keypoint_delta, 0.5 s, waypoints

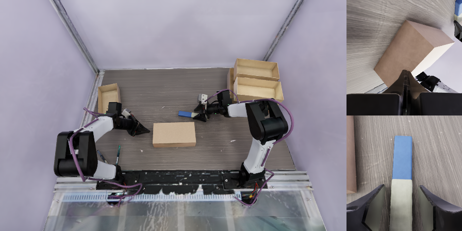R 105 825 475, -91 39 15, 15 -5 99, 50. L -159 791 358, 66 71 23, 51 -65 56, 0. Camera 856, -2 87 49, 100 3 0

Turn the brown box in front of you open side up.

R528461449495491511530550500 L504526494496507495495505494
